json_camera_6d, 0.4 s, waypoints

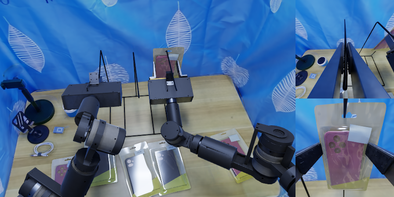R 72 -131 882, -9 -88 47, 100 -7 5, 85. L -163 -59 750, -7 -42 91, 100 -7 5, 4. Camera 867, 0 -58 -81
{"right": {"position": [0.072, -0.131, 0.882], "rotation": [0.011, -0.474, -0.881, 0.996, -0.070, 0.051], "gripper": 0.085}, "left": {"position": [-0.163, -0.059, 0.750], "rotation": [-0.038, -0.906, -0.422, 0.997, -0.065, 0.049], "gripper": 0.004}}

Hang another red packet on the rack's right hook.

{"right": {"position": [0.072, -0.127, 0.877], "rotation": [0.009, -0.482, -0.876, 0.996, -0.071, 0.049], "gripper": 0.086}, "left": {"position": [-0.164, -0.059, 0.750], "rotation": [-0.042, -0.906, -0.421, 0.996, -0.070, 0.051], "gripper": 0.000}}
